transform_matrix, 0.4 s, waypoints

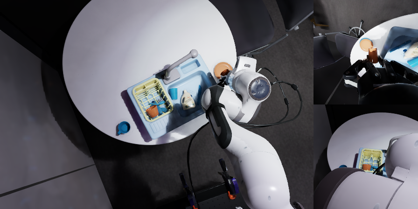R 664 -232 162, 38 -15 -92, -21 95 -24, 40. Camera 485 161 1145, 16 -6 -99, -33 -94 0
matrix: -0.903 -0.207 0.376 0.664 -0.278 0.949 -0.146 -0.232 -0.327 -0.237 -0.915 0.162; gripper: 0.040

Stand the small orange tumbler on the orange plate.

matrix: -0.859 -0.347 0.378 0.668 -0.326 0.938 0.118 -0.262 -0.395 -0.022 -0.918 0.124; gripper: 0.001
